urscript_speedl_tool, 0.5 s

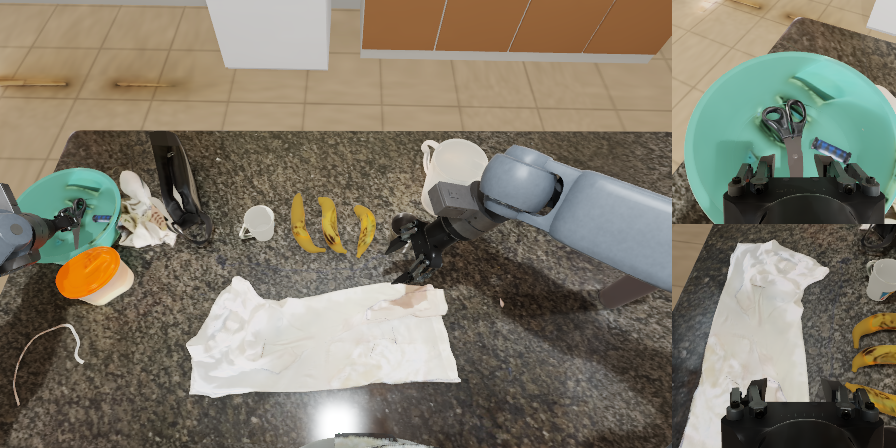R 107 706 297, -50 86 -8, -15 1 99, 60. L -625 799 442, -26 81 53, 89 0 45, 44. Camera 889, 0 87 49, 100 0 0

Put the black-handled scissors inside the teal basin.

speedl(in_tool([0.000, 0.000, 0.000, 0.00, 0.00, 0.00]), a=5) # right
rq_move(106) # right
speedl(in_tool([0.020, -0.002, -0.027, 0.03, 0.00, -0.03]), a=5) # left
rq_move(144) # left
